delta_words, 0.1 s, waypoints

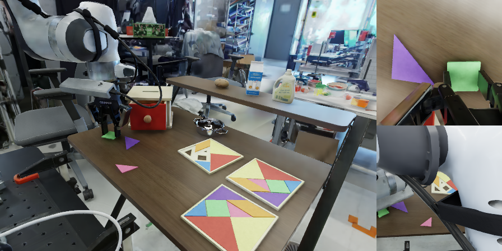R -226 302 599, 0 100 -1, -97 0 26, 41. Camera 318, 2 41 91, 100 -4 0

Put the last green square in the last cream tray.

R right 79 up 31 near 59 cw 1 close 40
